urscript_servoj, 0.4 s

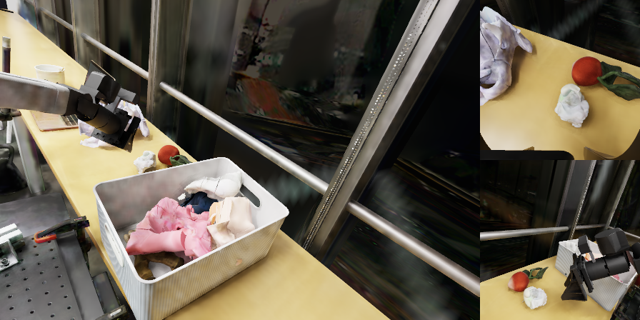R joints 33 126 106 -19 -4 1, 487 333 133, 62 48 -63, 58 -81 -5, 60. Camera 281 -387 560, 62 62 -49, 77 -60 22
servoj([0.5798, 2.2072, 1.8546, -0.3249, -0.0654, 0.0143])
rq_move(47)

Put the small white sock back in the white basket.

servoj([0.5886, 2.2273, 1.8475, -0.2931, -0.0316, -0.0158])
rq_move(50)
